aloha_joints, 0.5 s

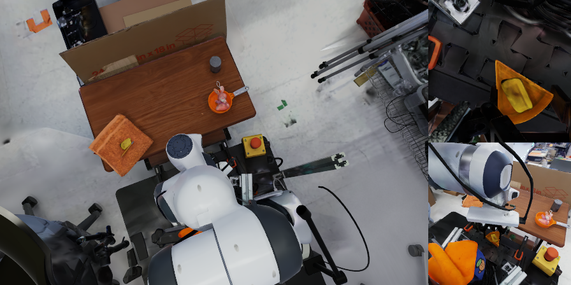R joints 11 2 -11 -169 -11 160 -15, 275 0 36, -17 -6 -98, -44 90 2, 58. Camera 186 -17 1154, 16 -6 -99, -33 -94 0
[0.198, 0.031, -0.199, -2.943, -0.199, 2.800, -0.270, 0.66]

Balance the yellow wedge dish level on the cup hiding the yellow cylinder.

[0.151, 0.079, -0.278, -2.591, -0.033, 2.510, -0.262, 0.20]
